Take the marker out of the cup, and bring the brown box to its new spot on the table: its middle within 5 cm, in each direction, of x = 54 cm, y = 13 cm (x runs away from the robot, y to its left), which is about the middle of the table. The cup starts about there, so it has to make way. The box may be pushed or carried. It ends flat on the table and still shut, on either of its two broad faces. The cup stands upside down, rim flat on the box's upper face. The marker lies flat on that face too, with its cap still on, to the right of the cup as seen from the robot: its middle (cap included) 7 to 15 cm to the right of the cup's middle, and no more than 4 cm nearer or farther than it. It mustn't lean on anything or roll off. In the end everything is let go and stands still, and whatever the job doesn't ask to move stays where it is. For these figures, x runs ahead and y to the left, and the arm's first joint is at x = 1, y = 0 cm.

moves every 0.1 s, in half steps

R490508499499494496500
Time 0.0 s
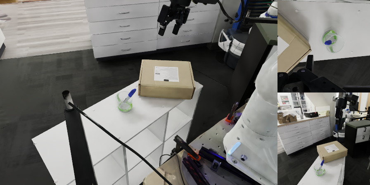C543 R527591423476596486431473433087e601483335

R479518500500490492500
R451542497500474481500
R426562502501462471500
R400586507500446460500
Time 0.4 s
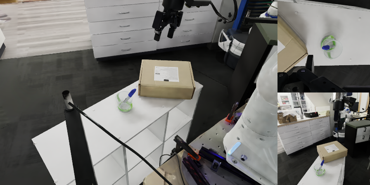C543 R522595420485598484437478426087e594483340

R383604514500438452500
R377616518499432448500
R376622520500432446500
R381624526501432444500
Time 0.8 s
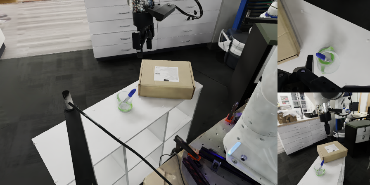C543 R505611419513598486461492408087e572487355

R385622527503432444500
R390624531503432444500
R394624532505432445500
R409632537506430445500
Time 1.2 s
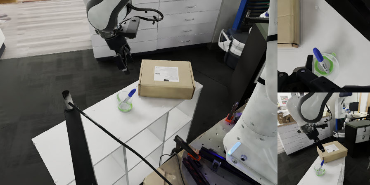C543 R491630419541591497494500400087e548501367

R422638543508430446500
R447636544509436450500
R467628546507444456500
R484596545506458466500
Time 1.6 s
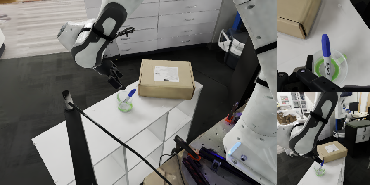C543 R484649421557581514523501403087e530518370

R495564544505470476500
R496526539505482485500
R495498530505490491500
R493484523504494495500
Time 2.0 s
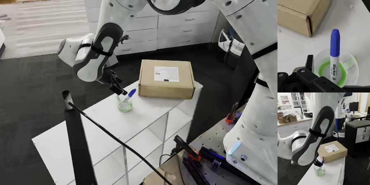C543 R485660425562576521533499406087e524528371

R493478517504494495500
R496480513504496495500
R498482512504496495500
R498488508503496497500
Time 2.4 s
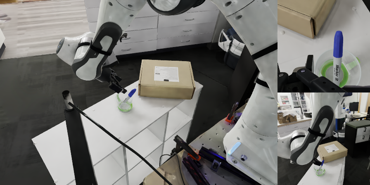C543 R484658426562575523534500406087e524528371

R498492506
R501496503
hold
hold
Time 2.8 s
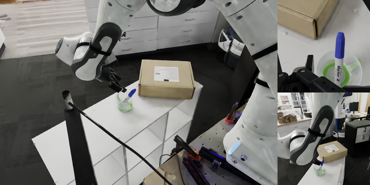C543 R484657427563574524535500406087e524528370

hold
hold
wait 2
R506508500498500499476
R512516502498500499476
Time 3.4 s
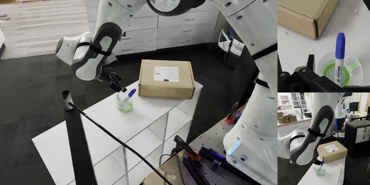C543 R484657427563574524535500406080e524528370

R527536506500500500460
R541556511500500500468
R550572515499498502474
R553580518499498504484
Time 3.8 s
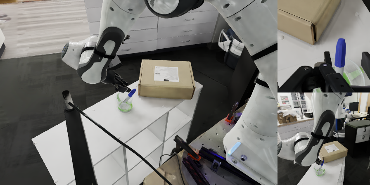C543 R490662428564573524536499407043e523530371

R545572516501500504494
R538560514
R522542509500502506500
R511530505502502507500
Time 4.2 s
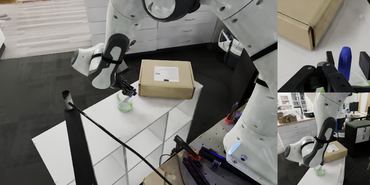C543 R496670431564572525537498407040e523532373

R503520503502504507500
R500514500502504507500
R498514499502504507500
R498514499502504507500
R498514499502504507460
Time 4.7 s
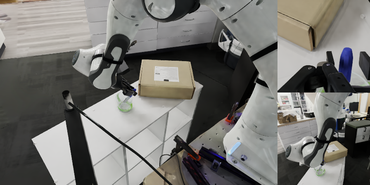C543 R496670431564573525537498407039e523532373

R498514499502504507460
R501512498501504504463
R501508498501502503472
R501504498499502502482
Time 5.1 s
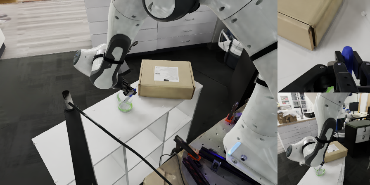C543 R496671431563574524536500407017e523532374

R499504497499500502483
R499504497499500502483
R499504497499500502483
R499504496
R499504496
R499504497
R497504497
R501492498
R504482499
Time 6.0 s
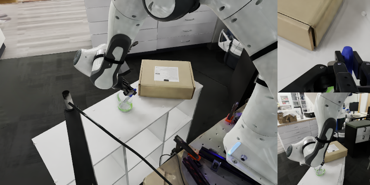C543 R496672431563574524536500407017e524532374

R514454502
R524424505
R538394512499502502490
R551372518499504504490
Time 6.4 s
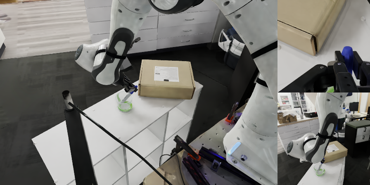C543 R498665433562575524535501406017e527526374

R577376534501516517490
R598388547500526527490
R625422564502546549490
R641450571501562563490
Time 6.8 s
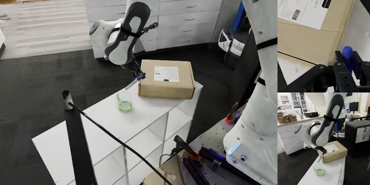C543 R507654441555581520525507403017e537514376

R647474573502574574490
R643488572505580579490
R627496564504576575490
R610500557505568571490
